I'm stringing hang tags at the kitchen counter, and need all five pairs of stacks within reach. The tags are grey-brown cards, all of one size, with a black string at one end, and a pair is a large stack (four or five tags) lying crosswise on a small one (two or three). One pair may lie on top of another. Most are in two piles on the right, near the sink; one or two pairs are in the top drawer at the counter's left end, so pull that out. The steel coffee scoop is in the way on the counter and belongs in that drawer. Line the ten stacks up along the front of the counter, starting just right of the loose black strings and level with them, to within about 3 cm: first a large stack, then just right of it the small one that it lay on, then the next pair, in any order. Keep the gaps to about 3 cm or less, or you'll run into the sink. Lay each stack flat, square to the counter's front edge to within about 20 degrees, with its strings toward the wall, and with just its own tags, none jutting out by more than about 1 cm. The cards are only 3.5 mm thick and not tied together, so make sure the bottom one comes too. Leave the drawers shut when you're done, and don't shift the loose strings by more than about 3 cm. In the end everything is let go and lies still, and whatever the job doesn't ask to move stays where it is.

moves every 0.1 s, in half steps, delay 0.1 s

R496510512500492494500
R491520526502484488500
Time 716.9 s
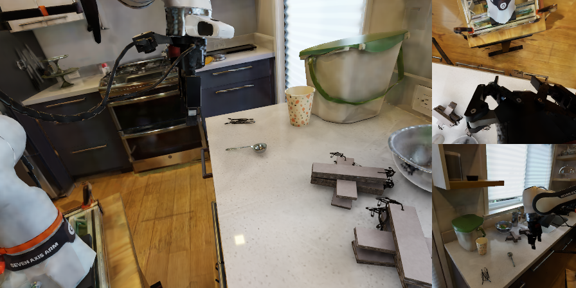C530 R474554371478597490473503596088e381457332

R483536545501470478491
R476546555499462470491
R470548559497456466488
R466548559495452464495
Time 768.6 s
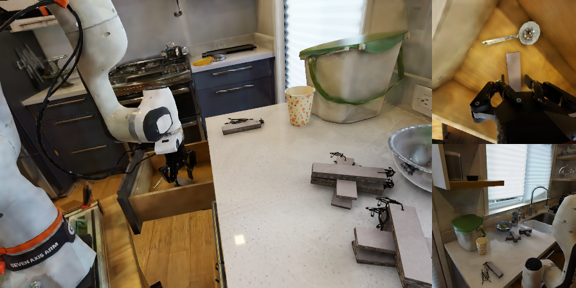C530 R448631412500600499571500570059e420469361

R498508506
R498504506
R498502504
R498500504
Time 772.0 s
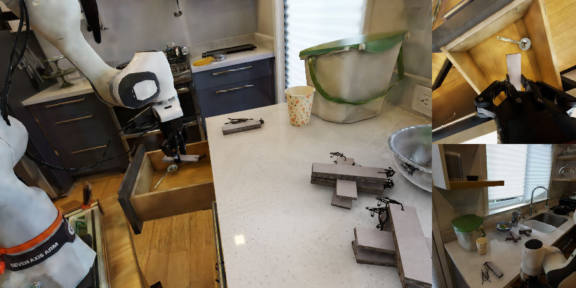C530 R451606414500600501538499593036e397459350

R500492494
R500498498
hold
hold
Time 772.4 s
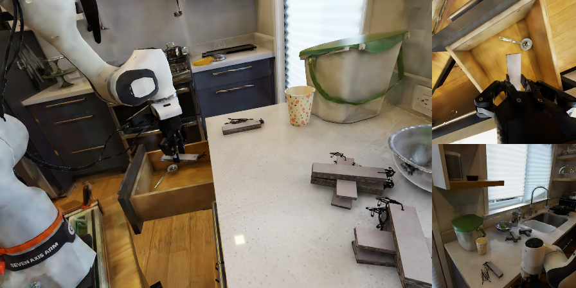C530 R451604413500600500537500593036e394459349

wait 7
R504476504500496500490
R506448504500492500490
R516404504500486500490
R524366503500480498490
R548372501502478496490
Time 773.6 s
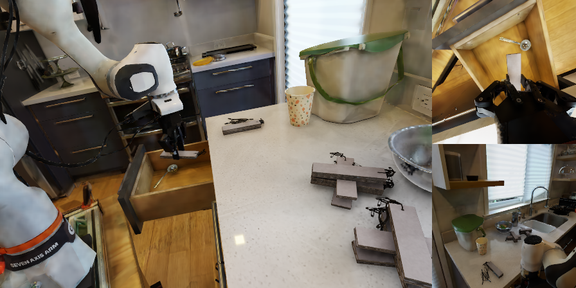C530 R452597414498600499532501595035e391458347

R564390500502478496490
R572420498502480498490
R582454497500480502490
R594476499498482502490
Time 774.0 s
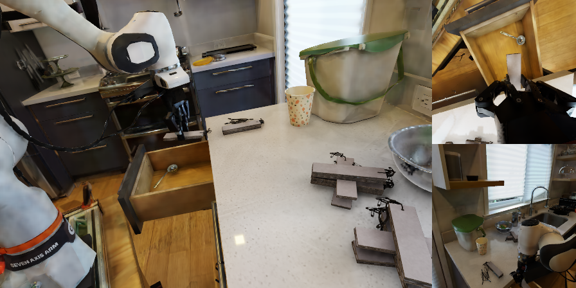C530 R460583414501600501524499597035e385457344

R604490499498482502490
R580500502498486502490
R582502503498486504490
R586502505498484502490
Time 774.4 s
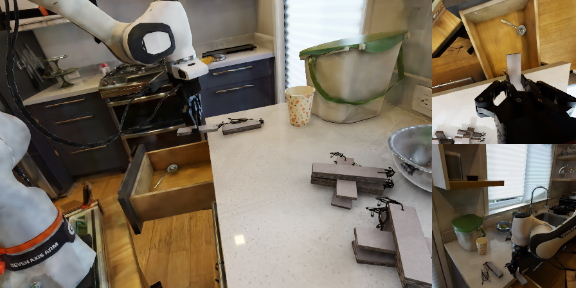C530 R473581413501600501516499599035e393458345

R598496505496484502490
R608496505496482502490
R612498505496482502490
R614500504498482502490
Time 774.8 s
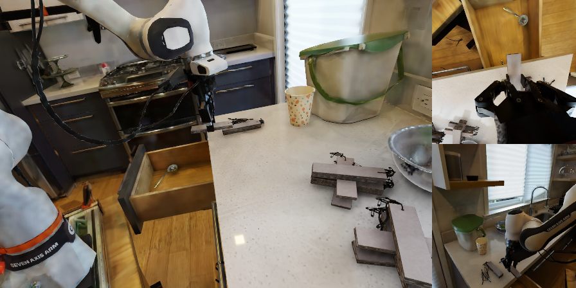C530 R484580413501600501510499600035e401459347

R586502505498486502490
R584512503498486502490
R580518504496486500490
R580520504496486500490
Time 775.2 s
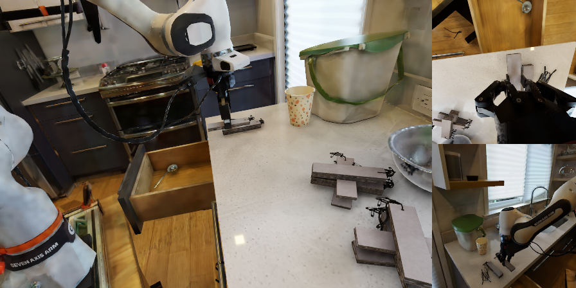C530 R498581414500600501502499600035e412462348

R566518502496490500490
R548528503496492500490
R534534501496494500490
R524536501496496500490
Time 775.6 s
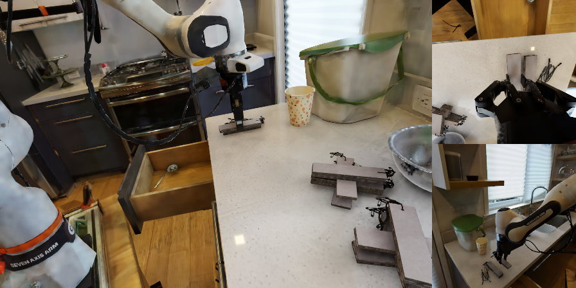C530 R505584414499600501499499600035e418465350

R520534501
R522528501
R522526501
R522518503500496494490
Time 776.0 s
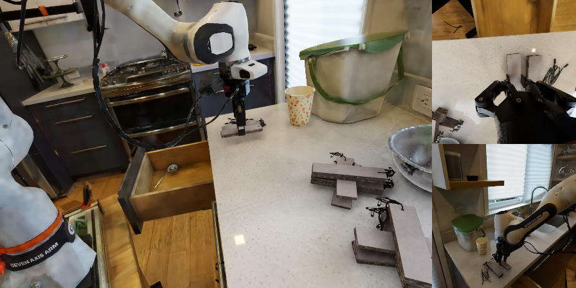C530 R505588414497600500498500600035e421467350

R520518503500496494490
R520518503500496494490
R518522503500498494490
R518518503500498494490
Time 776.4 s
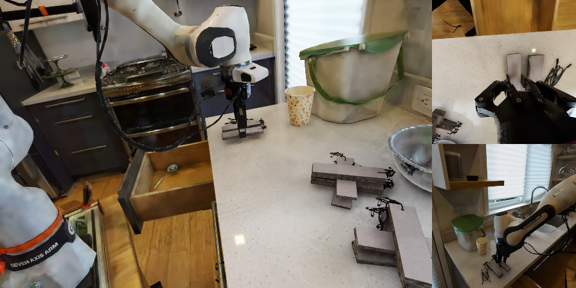C530 R506590414497600500498500600035e423467351

R518514501500498494490
R516510502498498494490
R516506502498498494490
R516506504498498494490
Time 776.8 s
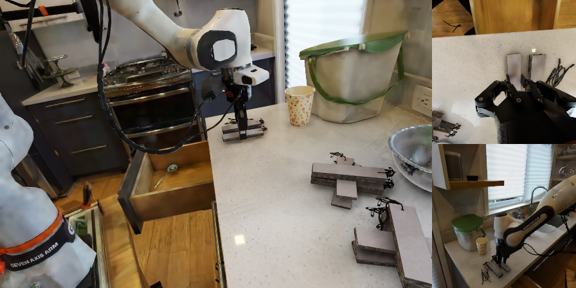C530 R506591414497600500498500600035e424468351

R516504504500498494490
R514504504
R510504504
R504502502
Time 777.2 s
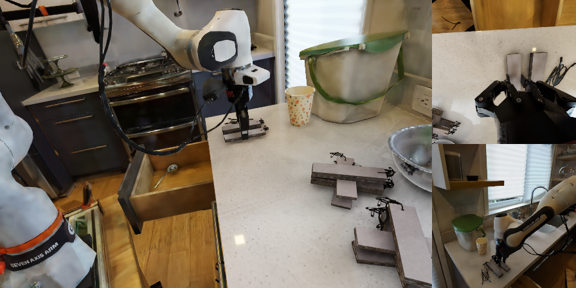C530 R508592414500600500497500600035e424468351

hold
hold
hold
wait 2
R500500500500500500514
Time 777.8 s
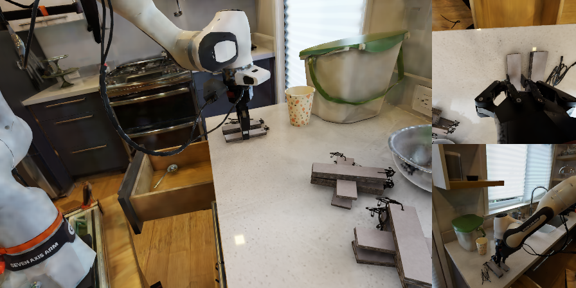C530 R508592414500600500497500600035e424468351

R500498500500500500509
R500498500500500500509
hold
hold
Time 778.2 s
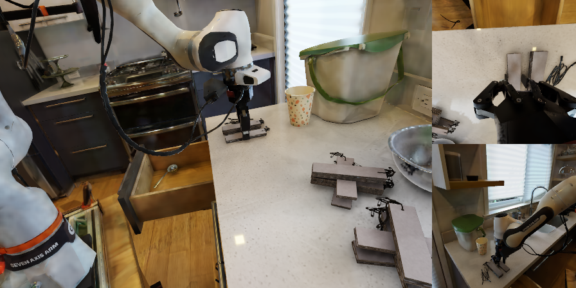C530 R508592414500600500497500600044e424468351

hold
R496470500
R492442500
R462436507494500500492
R428440512488498502492
R401452519484498502494
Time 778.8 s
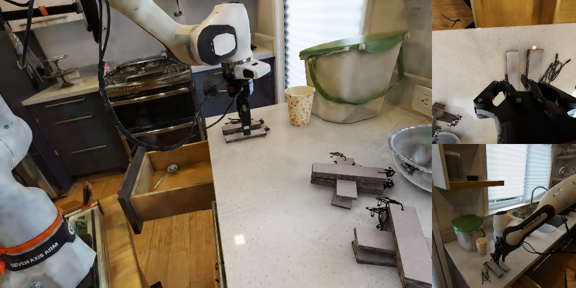C530 R507586416501600499497501600035e421467351

R385474520482498503492
R380490512480498501492
R382502504480498501494
R408502495482498501500
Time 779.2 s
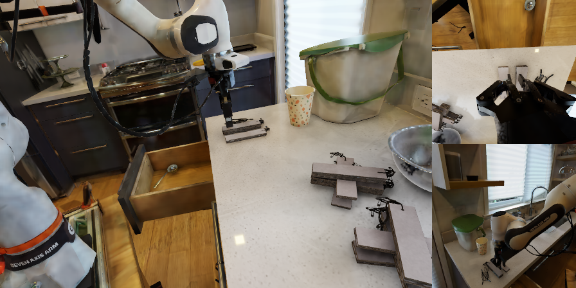C530 R493583422501600492495508600027e415464353

R412502495482498501491
R410502495482498501491
R400502499482498501494
R414500497484498500500
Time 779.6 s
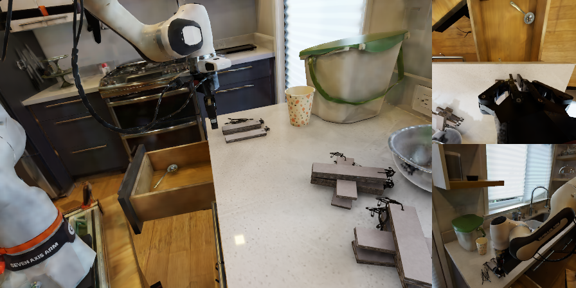C530 R483585424502599486494514599018e411463354

R412500497484498500493
R410500495482498499492
R402500497482498499493
R418500495484498498500
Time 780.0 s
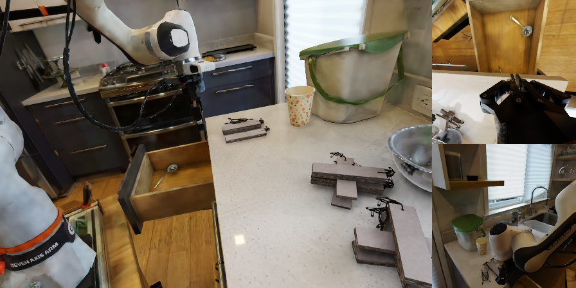C530 R469586427502598479493521597011e408463355

R414500491484498500494
R412500487484498500495
R403502485484498500500
R419500484486498498500
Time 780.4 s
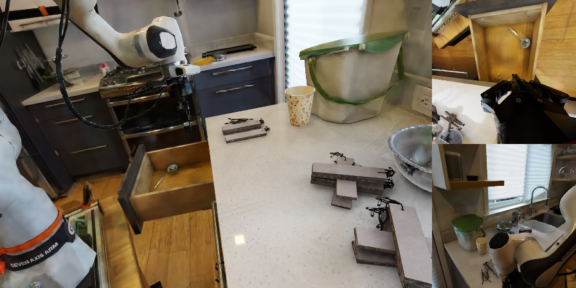C530 R457588429502596473492527596006e405462356

R415500483486498498500
R413500479486498498500
R403502477486498498490
R419500477488498498495
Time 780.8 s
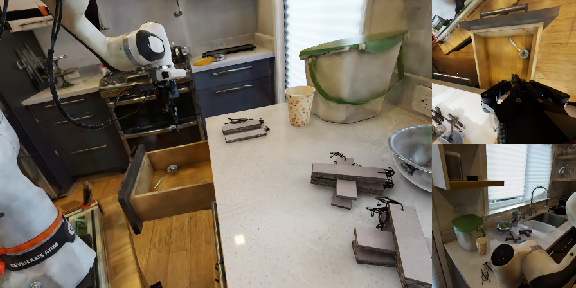C530 R445589430503595469491532594004e402462357

R415500473490500498500
R413500469490500500500
R403502465490500500500
R417500469492502502500
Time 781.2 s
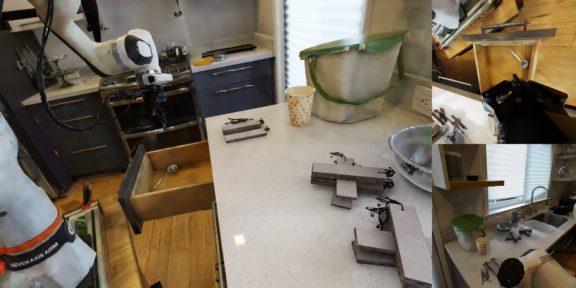C530 R436591429504594466491535593000e400462358

R413500465492502502500
R409500463492502502500
R401502459492502502500
R417500463494502500500
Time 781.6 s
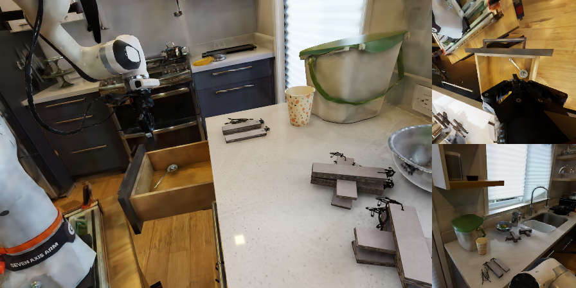C530 R422593428504593463491537592000e396461357

R415500463494502500500
R413500461494502500500
R403504461494502500500
R419502465494502500500
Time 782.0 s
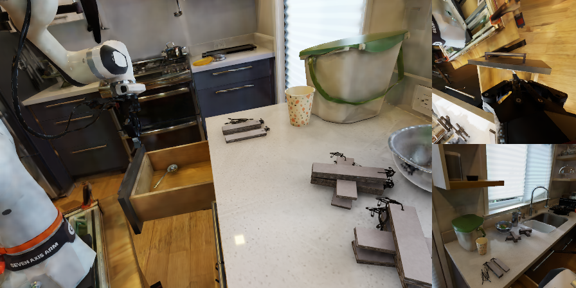C530 R410594425504592461491539592000e392460356

R421512464
R423522466494502500500
R415534467494502502500
R431530474
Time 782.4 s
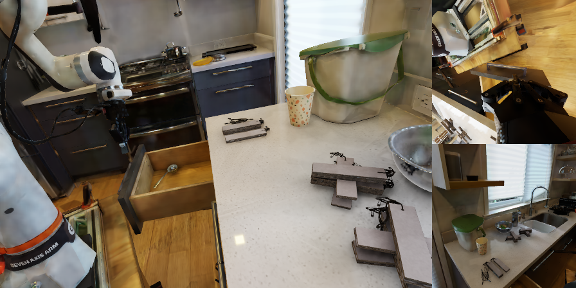C530 R399597422506591459491542590000e390460356

R443552480
R456570485
R460590487
R470578489
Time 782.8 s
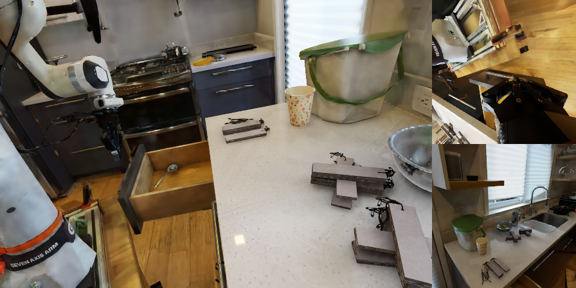C530 R393603420506591459491542590000e391461359

R498570492498502500500
R526560497
R554542502500502496500
R566526504502500496500
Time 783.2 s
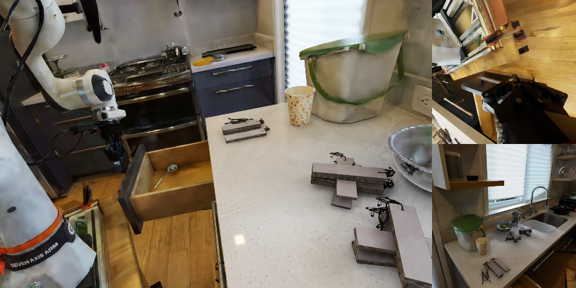C530 R395613419507591458492542590000e398464366

R578514510504500494500
R592506511508498492500
R598502511510500492500
R606500511512500492500
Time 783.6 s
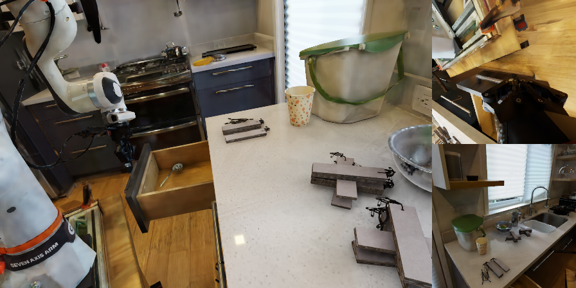C530 R404615421510591460494540591000e401466367

R610500511512498492500
R606498509512496492500
R608496509512496492500
R610496507512494492500
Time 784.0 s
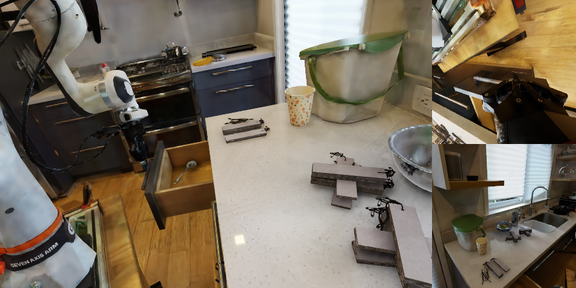C530 R418616422514593465497535593000e404466366

R606494507510494492500
R608494507510494492500
R610494507510494492500
R606494507510494492500
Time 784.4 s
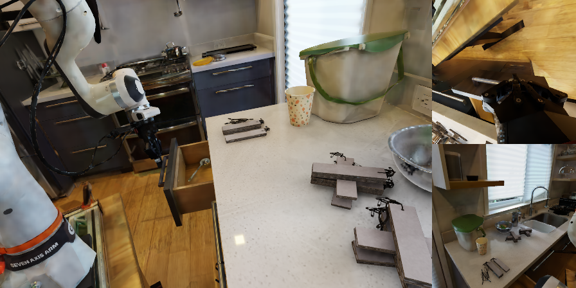C530 R432616424519594471498530595000e406466365

R610496507510494492500
R612496509510494492500
R608498509510494492500
R610498509510494492500
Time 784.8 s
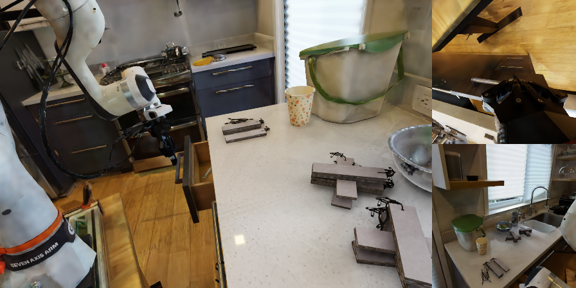C530 R446616425524594476498525597000e409467365

R604498507508496494500
R596498507508496494500
R576498506506496496500
R564498504504496496500
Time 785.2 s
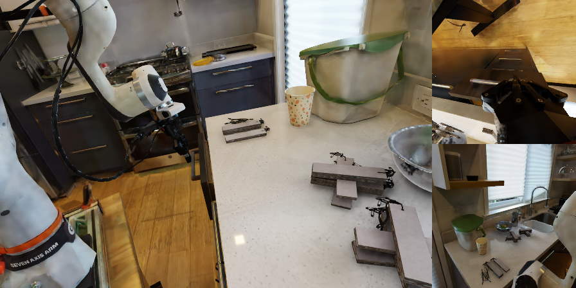C530 R458616426528594480498521598000e413468365

R554498502
R542498503
R540498503
R538498503
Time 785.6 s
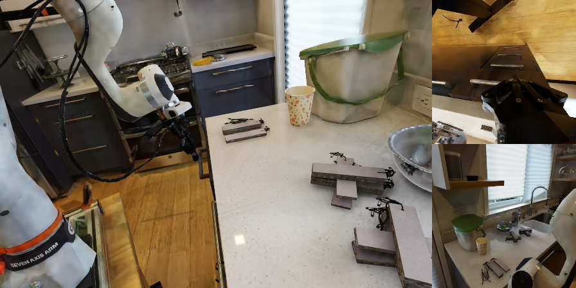C530 R463616427529594481499520598000e415469365

R538498503
R540498503500494502500
R540498503500494502500
R540498503
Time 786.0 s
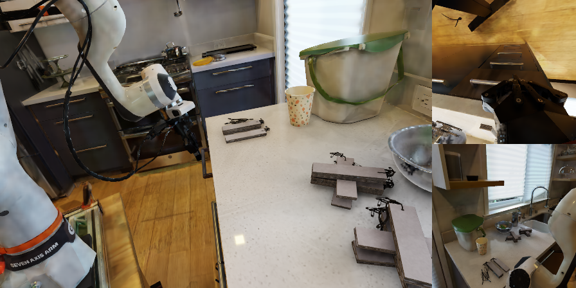C530 R466616427529594481499520598000e416469365

R536498501
R530498501
R522498499
R518498499
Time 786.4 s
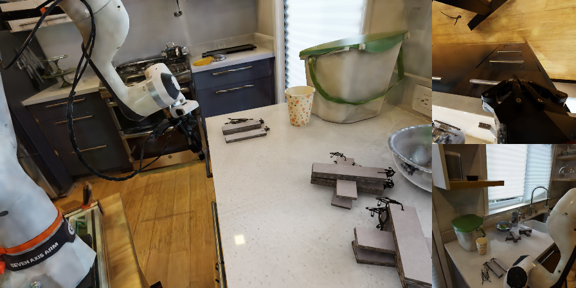C530 R468616427529594481499520598000e417470365

R516498500
R516498500
R516498500
R512498500
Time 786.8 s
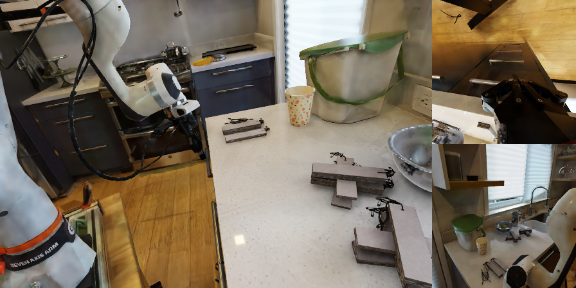C530 R469616427529594482497520598000e417470365

R508498500
R504498500
R504498500
R504498500
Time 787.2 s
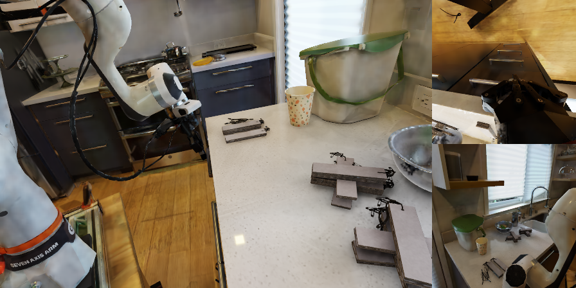C530 R470616427528594482496520598000e417469365

R504498500
R504498500
R504498500
R504498500
R504498500
R504498500
R504498500
R482480497
R462462495
R452418493
R446374492
R447342482
R453328469
